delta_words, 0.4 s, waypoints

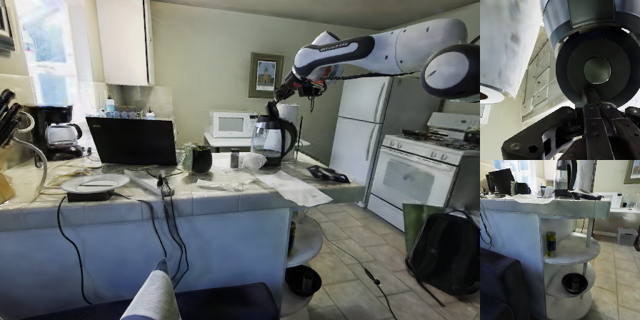R 159 39 1083, -47 69 55, -75 2 -66, 1. Camera 337, 1 28 96, 100 -5 0

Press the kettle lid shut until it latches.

R right 20 up 8 near 23 tipnear 2 ccw 1 close 1
